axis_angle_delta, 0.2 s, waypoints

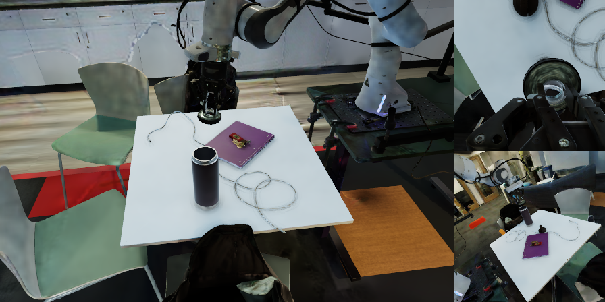R 712 217 317, 13 4 -99, -92 39 -10, 30. Camera 813 1122 860, -13 -78 -61, -99 17 0

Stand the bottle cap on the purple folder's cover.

position: -12.4 -6.1 -6.4; rotation: -0.28 0.69 0.67 5.2; gripper: 0.0
